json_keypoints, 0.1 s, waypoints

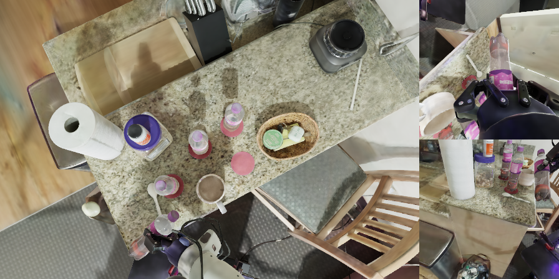R 321 201 165, 12 73 -67, -17 68 71, 59. Camera 487 80 1079, 16 5 -99, 28 -96 0
{"arm": {"points": [306.4, 113.2, 246.2, 327.4, 173.8, 137.4, 313.6, 227.6, 193.3]}}

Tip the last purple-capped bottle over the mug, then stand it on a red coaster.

{"arm": {"points": [389.4, 43.1, 216.9, 372.1, 136.7, 141.2, 376.6, 156.6, 175.1]}}
